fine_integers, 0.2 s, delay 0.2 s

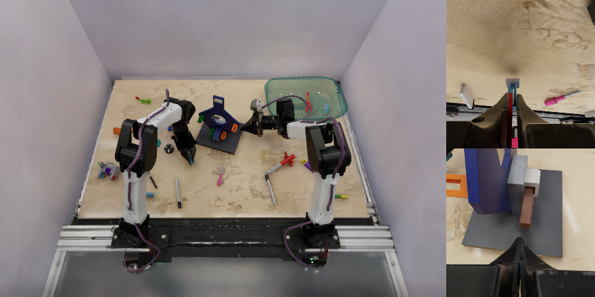R 432 -72 72, 17 95 -26, 98 -18 -3, 0. L 298 143 38, -26 -10 -96, 40 -91 -2, 8. Camera -155 12 954, 48 0 -87, 0 -100 0
43153,-7188,7220,-15584,-12664,-11671,0,29784,14269,3829,29994,6361,-4377,832

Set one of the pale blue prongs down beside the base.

43141,-7185,7226,-15565,-12662,-11660,0,29854,14189,4851,29884,6377,-4207,0
